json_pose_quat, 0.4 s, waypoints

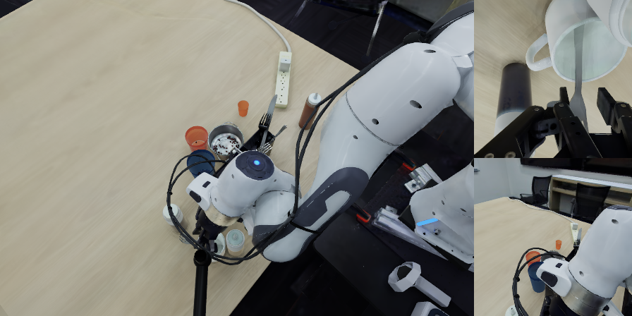R 402 547 119, 13 43 -90, -82 55 14, 35. Camera 211 593 921, 32 -32 -89, -69 -72 0
{"arm": {"position": [0.402, 0.547, 0.119], "rotation": [0.159, -0.444, 0.866, 0.164], "gripper": 0.035}}

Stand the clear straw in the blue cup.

{"arm": {"position": [0.413, 0.489, 0.188], "rotation": [0.094, -0.538, 0.832, 0.097]}}
